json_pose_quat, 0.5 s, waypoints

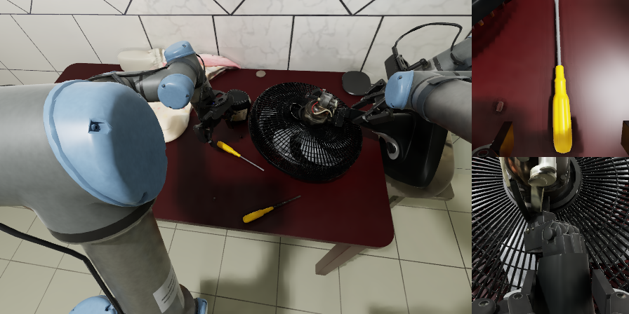R 621 -230 154, 2 64 -76, 100 -3 0, 49. L 559 175 67, -17 -30 -94, -88 48 0, 88. Camera 66 3 742, 52 15 -84, 15 -99 -8
{"right": {"position": [0.621, -0.230, 0.154], "rotation": [0.240, -0.674, -0.654, -0.246], "gripper": 0.049}, "left": {"position": [0.559, 0.175, 0.067], "rotation": [0.150, 0.503, -0.847, 0.088], "gripper": 0.088}}

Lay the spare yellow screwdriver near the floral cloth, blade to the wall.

{"right": {"gripper": 0.009}, "left": {"position": [0.557, 0.167, 0.020], "rotation": [0.147, 0.516, -0.839, 0.090], "gripper": 0.050}}
